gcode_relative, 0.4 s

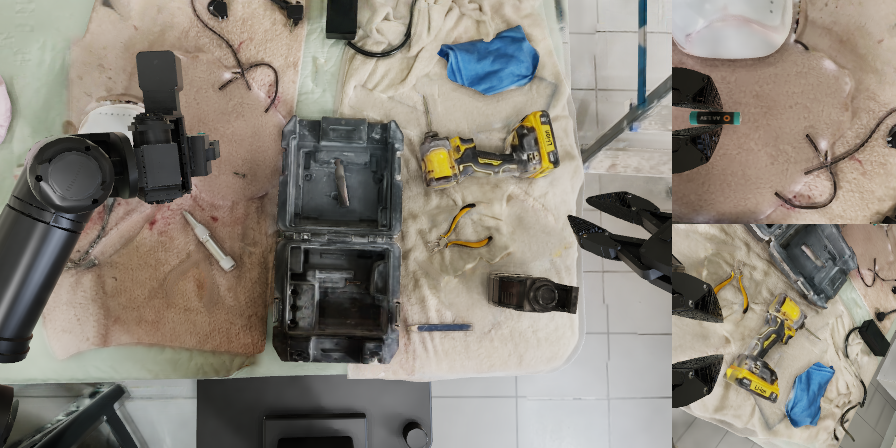R 357 -380 188, 44 36 -82, 64 -77 0, 33. L 481 179 51, 30 1 -95, 3 -100 0, 13. Camera 292 -6 860, 8 -4 -100, -1 -100 4

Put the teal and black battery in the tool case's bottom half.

T1 G91 G1 X0.0 Y0.0 Z0.0 A0.0 B0.0 C0.0 S33.1
T2 G91 G1 X-43.0 Y-39.4 Z41.0 A0.2 B0.3 C-2.9 S0.0
